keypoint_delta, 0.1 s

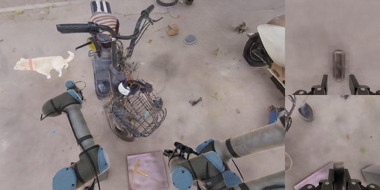R 184 876 60, 16 92 36, 91 0 -42, 17. L -643 1421 640, 0 100 -1, -44 0 90, 37. Camera 1467, 0 90 43, 100 0 0

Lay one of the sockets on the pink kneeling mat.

R495502498516500493485499507 L500500500502500496498500504
